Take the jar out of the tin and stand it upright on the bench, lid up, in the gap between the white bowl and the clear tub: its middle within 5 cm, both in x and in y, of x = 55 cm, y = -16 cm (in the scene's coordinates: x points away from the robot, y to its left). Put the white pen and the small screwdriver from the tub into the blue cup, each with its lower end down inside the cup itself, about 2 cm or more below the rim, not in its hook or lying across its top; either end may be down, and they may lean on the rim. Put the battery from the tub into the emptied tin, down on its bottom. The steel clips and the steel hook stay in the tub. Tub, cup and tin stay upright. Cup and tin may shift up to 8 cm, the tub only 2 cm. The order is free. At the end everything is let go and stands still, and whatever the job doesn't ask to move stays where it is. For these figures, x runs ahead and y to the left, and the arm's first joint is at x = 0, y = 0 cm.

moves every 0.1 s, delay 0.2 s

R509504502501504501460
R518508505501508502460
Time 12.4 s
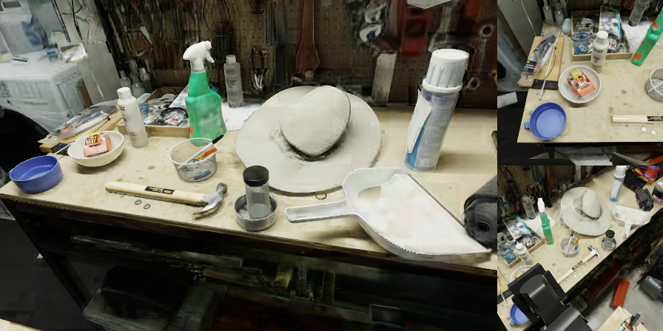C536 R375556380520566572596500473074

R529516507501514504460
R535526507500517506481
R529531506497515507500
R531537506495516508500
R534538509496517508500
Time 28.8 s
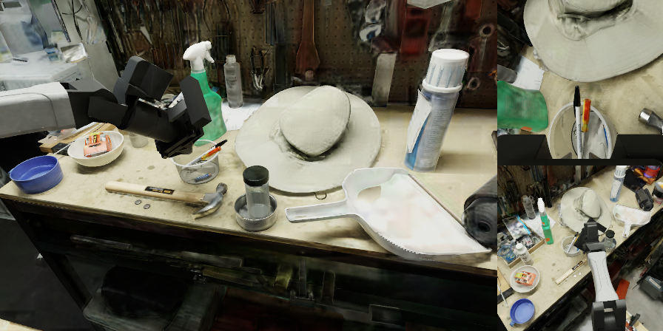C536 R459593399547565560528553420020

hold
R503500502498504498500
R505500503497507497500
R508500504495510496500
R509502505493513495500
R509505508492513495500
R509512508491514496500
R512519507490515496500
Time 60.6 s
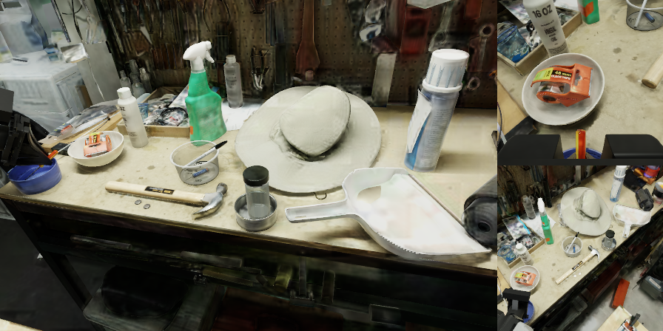C536 R367604411569559543542516411023

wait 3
R500487499504500500500
R500474499507500501500
R500456495512500501500
R500438492517500501500
R506422487521500502500
R511418484523500503500
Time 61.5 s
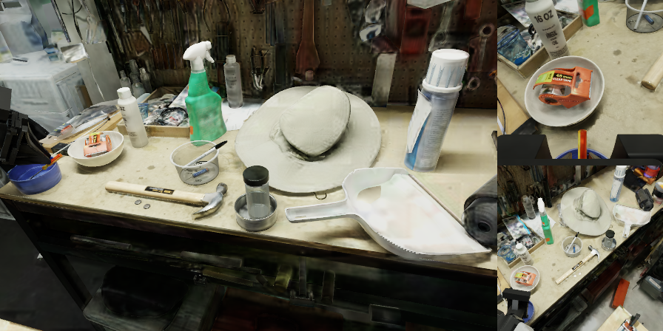C536 R367600411568557545542519411020

R525442485517500504500
R537468487509500505500
R546491488502499505500
R531500491499497503500
R526501493499495503500
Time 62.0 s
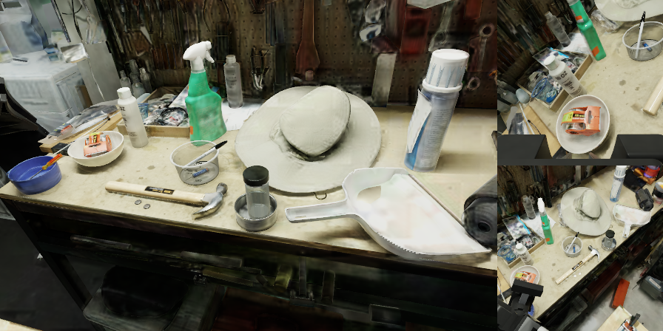C536 R375577408567548556538543418020

R529498495500495504500
R537499494500496504500
R532498494500497503500
R530501496500496503500
R532504497499496504500
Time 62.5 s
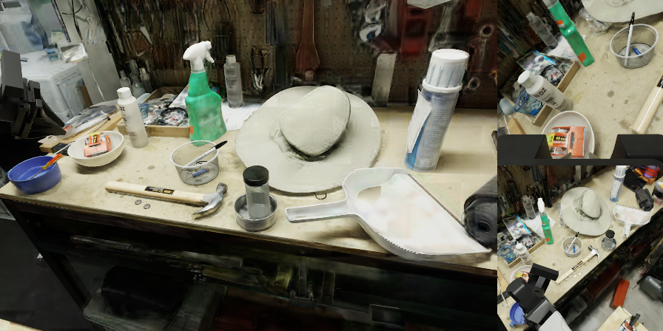C536 R393580405565553554533544417020

R538507498499496504500
R532506500498496503500
R531501502500496503500
R534495504501495503500
R541493503502496503500
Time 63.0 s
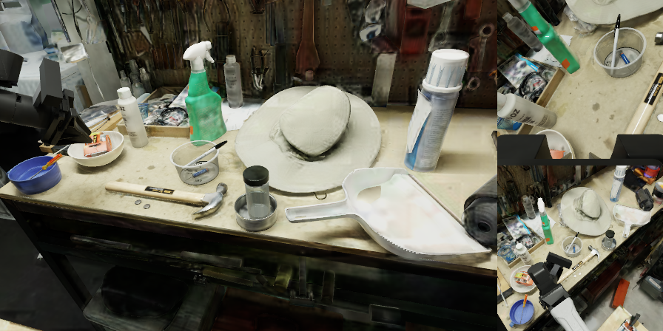C536 R405586403561559552531543415020

R535493502502497502500
R533496501501496502500
R535496502501496502500
R540497502501496503500
R535496500501497502500
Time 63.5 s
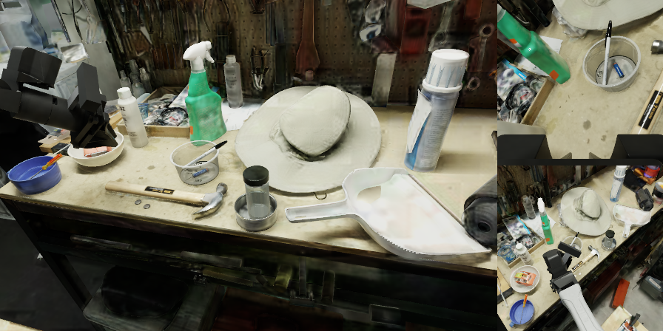C536 R418588402558562552528545415020

R535496500501497502500
R536495501501496502500
R542496502501496502500
R536496499501497501500
R535497499501497501500
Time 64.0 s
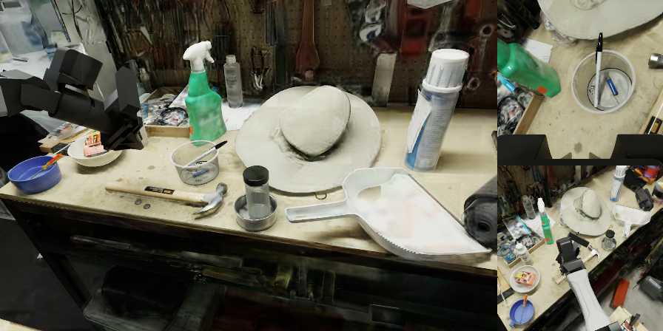C536 R435591402554567551524545414020

R532496500501497501500
R533494502501497500500
R530495499501497500500
R526494499
R517493499502497499500
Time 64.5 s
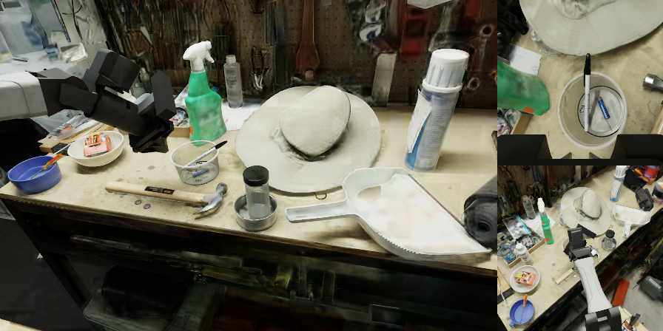C536 R447594401551570550522545414020

R515492499
R514493499501498499500
R516493499
R517495498
R516495498501499499500
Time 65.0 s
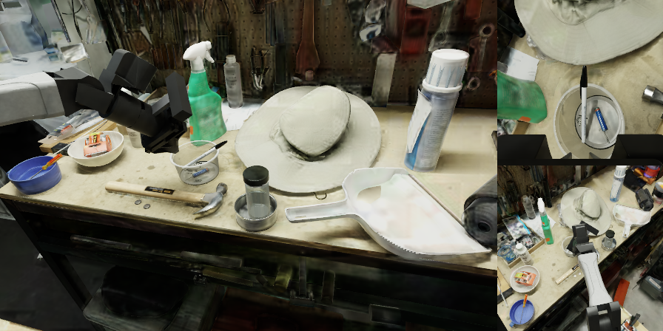C536 R451595402549571551522546414020

R516494497
R515494497
R513493498
R510493498
R508493498
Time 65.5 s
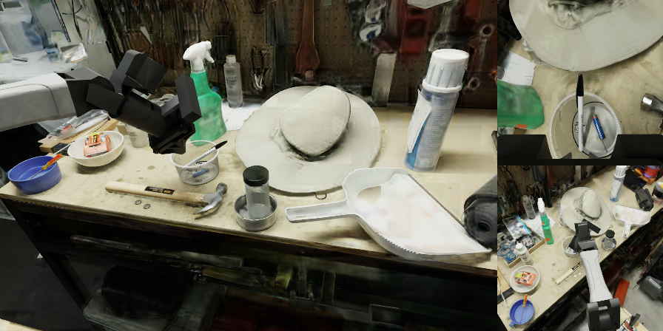C536 R455595401548571550522546414020

R507493498
R507493498
R507493498
R506494498
R504497498
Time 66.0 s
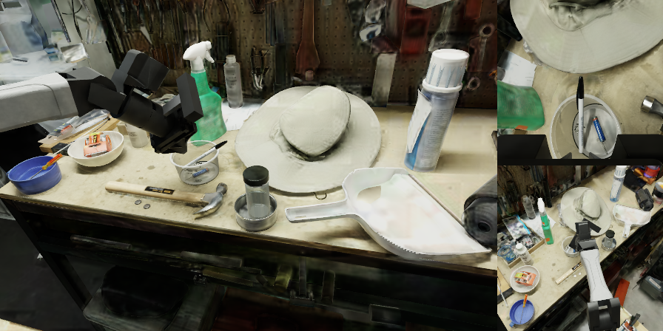C536 R456595402548571551522546414020

hold
hold
hold
hold
hold
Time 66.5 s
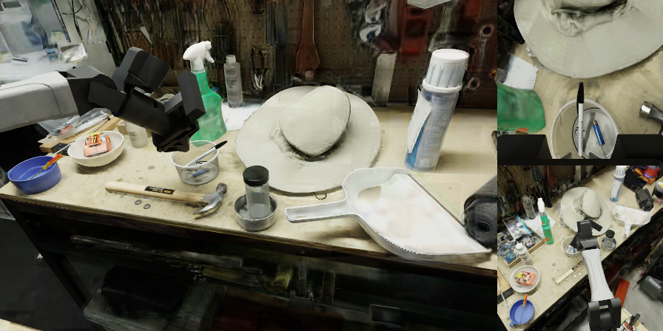C536 R457594401549570552524546415020

hold
R505506506
R510513511500502500500
R513520515
R512522515499503500500
R511517513500503500500
R510509512501504499500
R509504512501503498500
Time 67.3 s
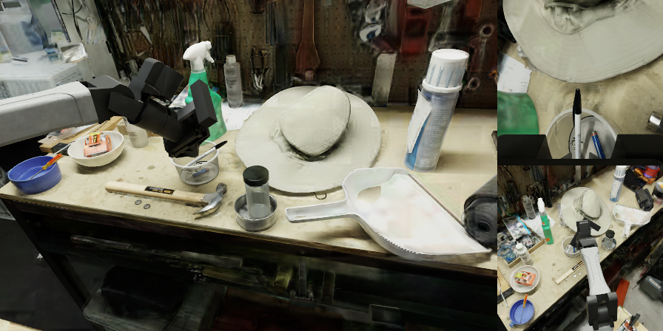C536 R461601404548571551523546414020

R507500510501503498500
R505502509501503499500
R503504508
R501505507
R501506507
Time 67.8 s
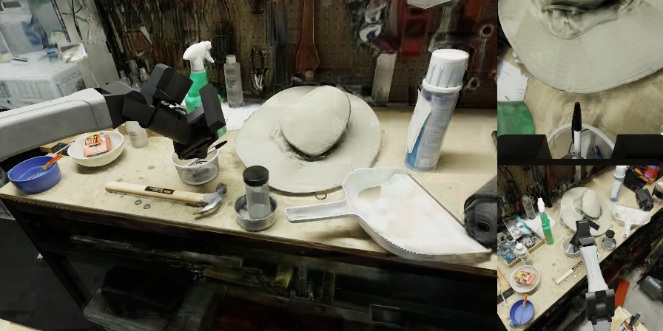C536 R465603407550570551523546414020

R502506508
R502505508
R500504506
R498502505
R497500504
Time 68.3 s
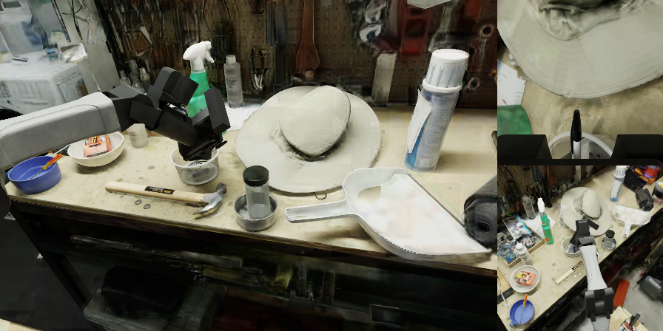C536 R467606409550570551522547414020

R498500504
R497500504
R497500504
R497500504
R498500503
hold
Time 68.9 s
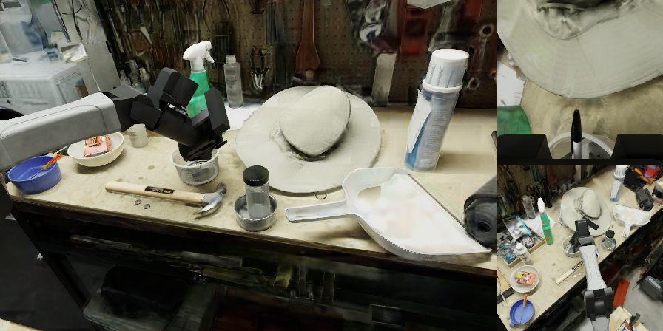C536 R466606410551570550521546414020

hold
hold
hold
R502502500
R503504501
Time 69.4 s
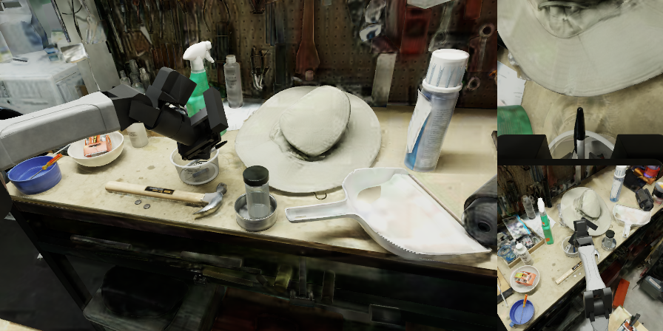C536 R466606410551570550520546414020

R502505501
R501504500
R501502500
hold
hold
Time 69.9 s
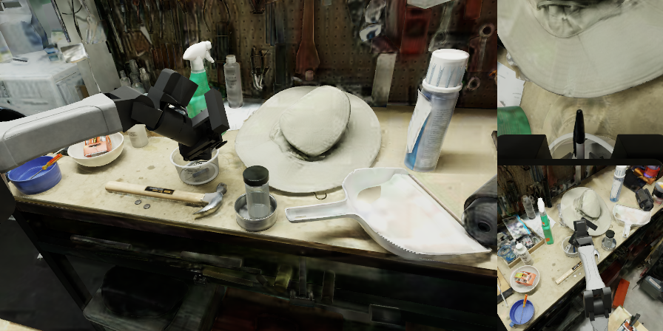C536 R467607411551570550520546414020

hold
hold
R500501499500500500480
R500500499500500500480
R500501499500500500493
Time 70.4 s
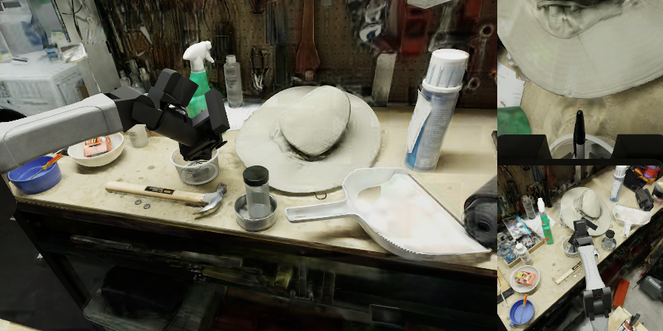C536 R467607411551570550520546414007

R500500499500500500494
R500501499500500500494
R499490499501500498494
R499479499502500497494
R497462496504500495494
R496444495506500493494
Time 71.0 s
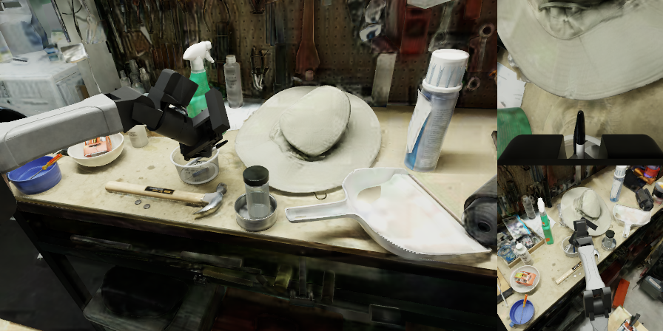C536 R467607411552569550521547414006

R493422493509500490494
R494426494508500490494
R491416492510500488494
R485416491510499488494
R478416489509498488494
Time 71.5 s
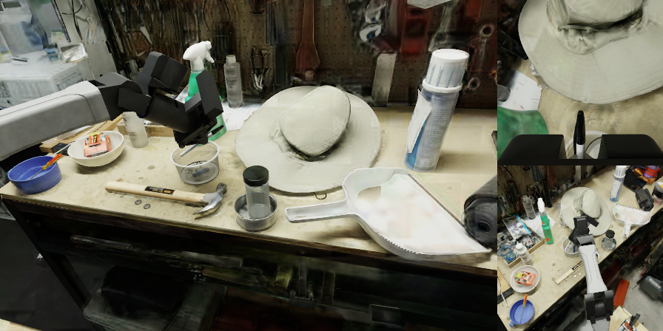C536 R466592411556562555524551417006

R466432492506495490494
R455451497504492492494
R447470501501489495494
R459483502499491497494
R461489502499491497494
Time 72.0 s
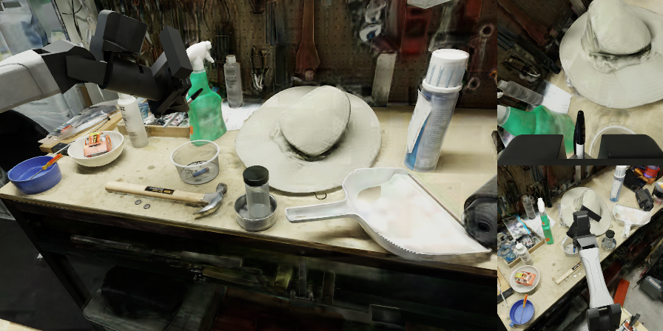C536 R456572408559552561533554422006

R459490500499490497494
R450489500498489497494
R458481502500490496494
R457478502501489495494
R456481500501489495494
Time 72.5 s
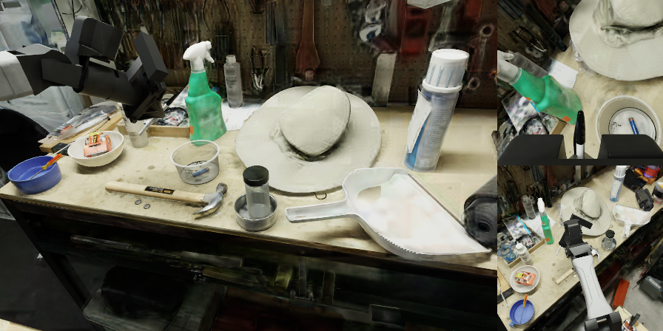C536 R444576410553557563539550423006

R450486499500488496494
R459486501501490496494
R458486501501490497494
R456488500500490497494
R450489500499488497494
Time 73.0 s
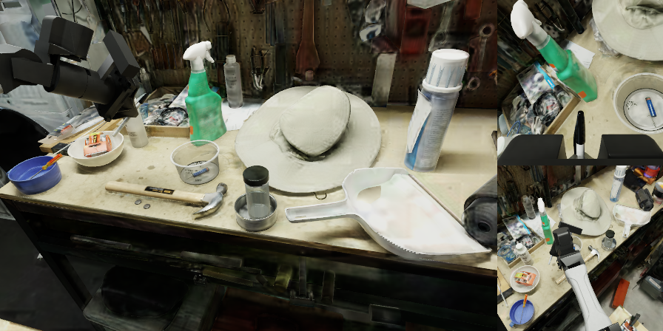C536 R428576412546557568549548427006

R459487500500490496494
R460487498500491496494
R459490496500491497494
R453491498500489497494
R462489498500491497494
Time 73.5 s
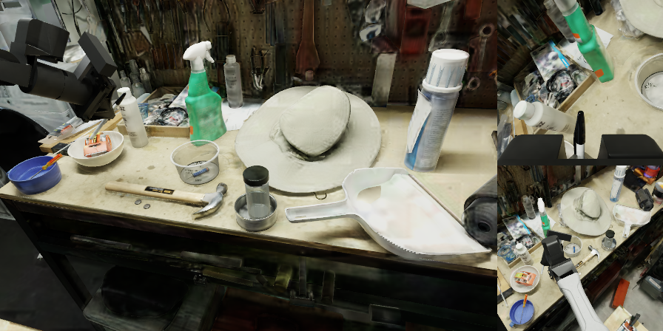C536 R412577413538559571557546432006

R462489498500491496494
R460490496500491497494
R453493496499490497494
R463492496500492497494
R464493495500492497494
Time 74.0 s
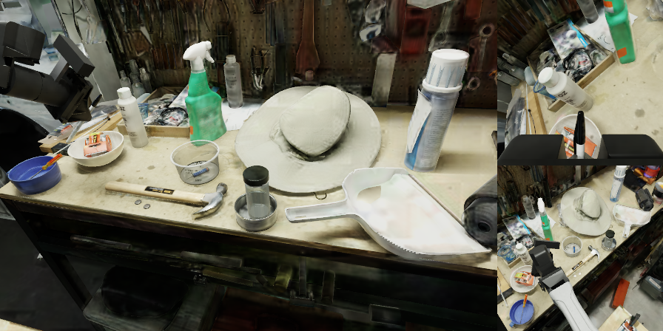C536 R396578415529560574565544439006

R463494494499492497494
R456494495499491496494
R464492495500492497494
R465493494499493497494
R464494494499493497494
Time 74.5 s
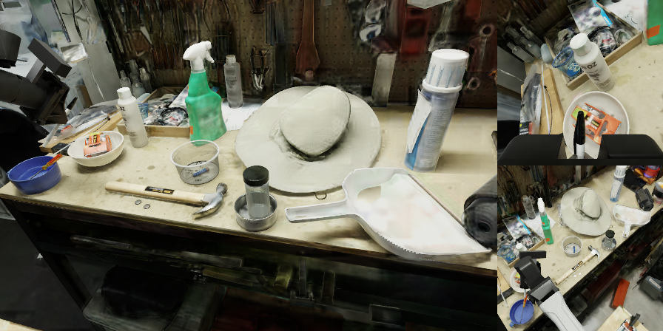C536 R380580417521562576573542446006

R457496495499491497494
R465494494500492497494
R473501494498494498494
R480506495496496498494
R480510496496496498494
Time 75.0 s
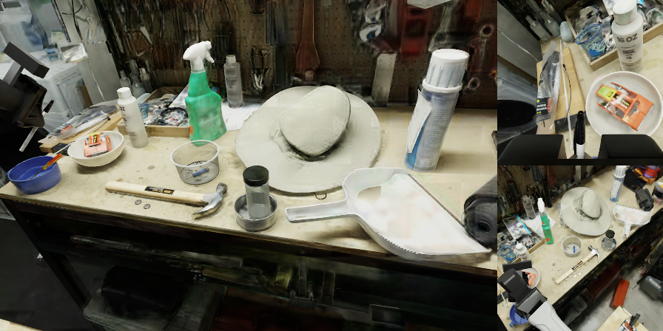C536 R367582418514564575578540451006

R480513498496496499494
R484515499495496499494
R490519499494498499494
R495519499494499499494
R497515499496499499494
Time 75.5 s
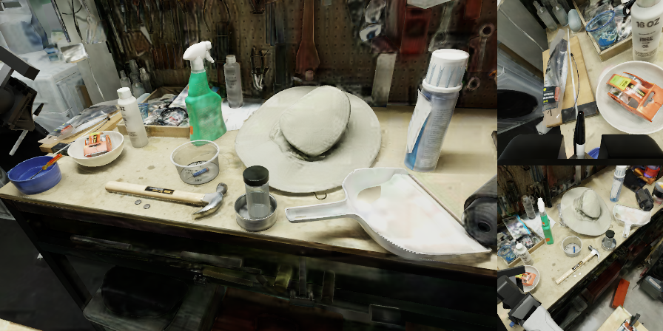C536 R361584418511567574580538454006

R497512499496499499494
R497512499496499500494
R496513499496499500494
R496510499497499499494
R496506499
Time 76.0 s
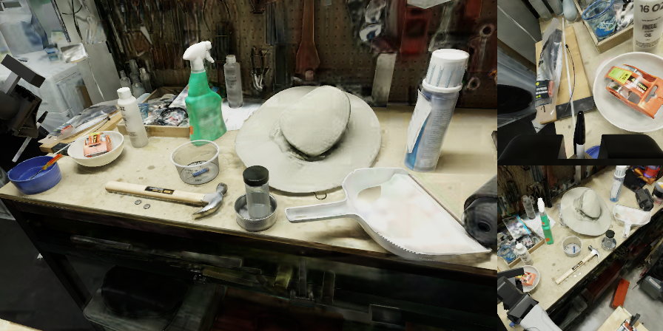C536 R360589419511570570580535452006

R496504498
R497504498
R497504498
R497503498
R497504498
R498503498
R498503498
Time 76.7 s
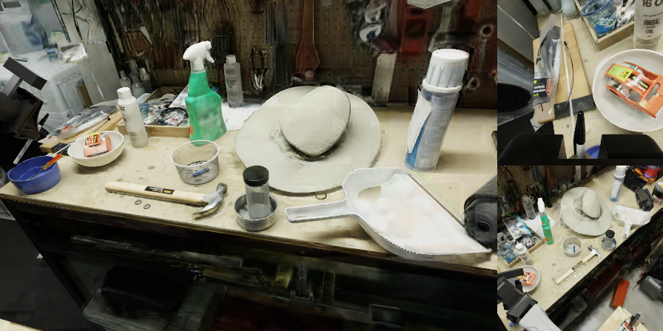C536 R360591419511571570581535452006

R500503498
R500503498
R500503498
R500502499
hold
hold
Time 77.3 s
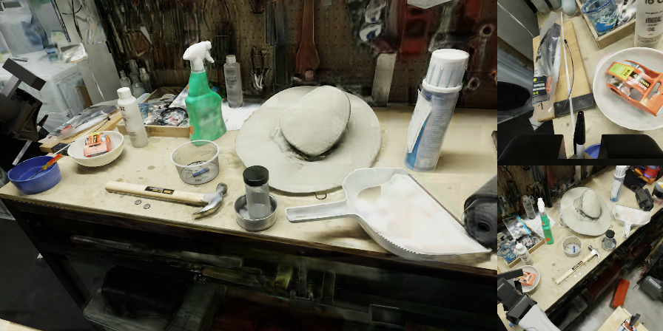C536 R359591418511571569581534452006

hold
R500510501497500501494
R500519502494500501494
R500518503494500501494
R500514504496500501494
R500506506498500501494
R500503507
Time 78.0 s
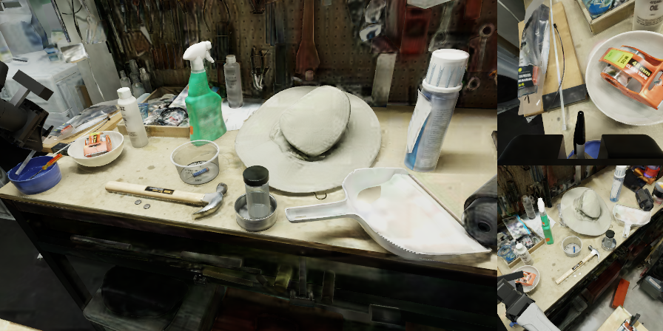C536 R359600417511578562581530449006

R500500507500500501494
R499498507
R499496507
R498496507503500500494
R497499505
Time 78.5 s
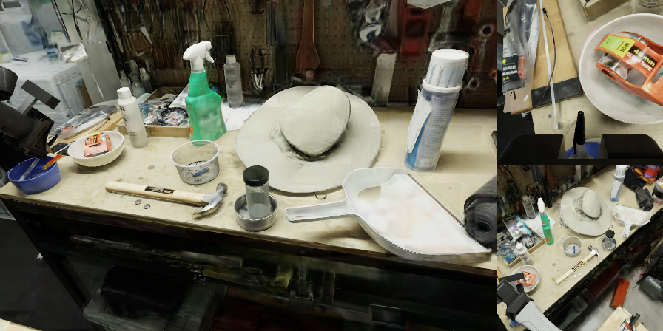C536 R359604417510580559581528448006

R497502503
R498505501
R499503500
hold
R500496503
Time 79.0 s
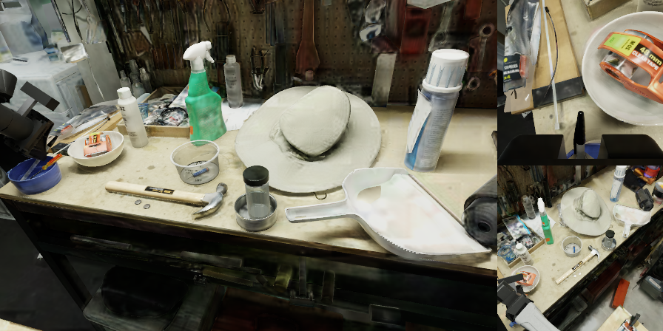C536 R358606417510580559581528449006

R500496503
R500496503
R500496502
R500497501
R500497501
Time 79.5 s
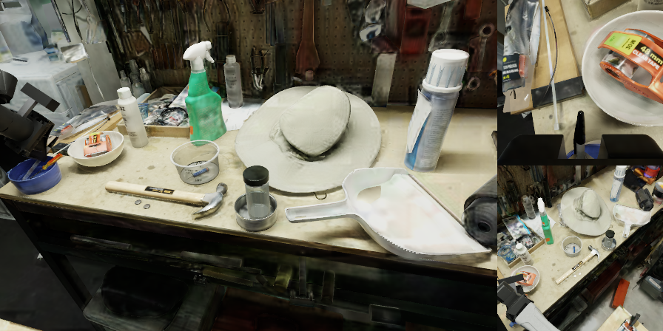C536 R358606418510580560581528449006

R500497501
R500497500
R500498500
R500497500
R500498500
R500498500
R500498500
R500498500
R500498500
R500498500
R500498500
R500498500
R500498500
R500498500
R500498500
R500498500
R500498500
R500498500501500500514
R500498500501500500514
R500498500500500500513
hold
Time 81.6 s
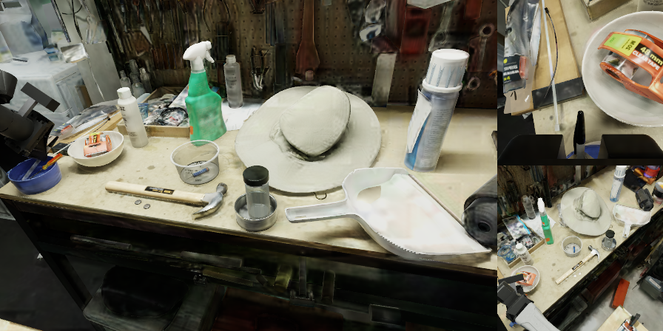C536 R358606418510579560581529449022

hold
hold
hold
R500487499503500500500
R500474499507500500500
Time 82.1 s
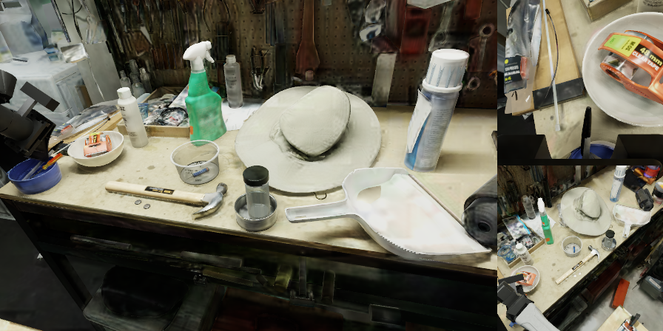C536 R358606418510579560581529449020

R499458497511500499500
R499449495513500499500
R502443490515500499500
R504441486515500498500
R517457483511502497540
